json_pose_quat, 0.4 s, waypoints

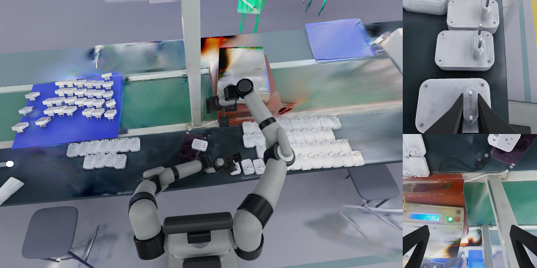R 561 -133 363, 34 1 -94, -1 100 1, 89. L 395 -211 44, 8 -69 -72, -99 -12 1, 14. Camera -138 -11 1255, 54 -2 -84, -7 -100 -2
{"right": {"position": [0.561, -0.133, 0.363], "rotation": [0.175, -0.007, 0.985, 0.004], "gripper": 0.089}, "left": {"position": [0.395, -0.211, 0.044], "rotation": [0.251, 0.697, -0.613, 0.276], "gripper": 0.014}}

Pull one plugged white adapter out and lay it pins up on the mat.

{"right": {"position": [0.561, -0.132, 0.364], "gripper": 0.090}, "left": {"position": [0.393, -0.214, 0.045], "rotation": [0.256, 0.690, -0.617, 0.279], "gripper": 0.000}}
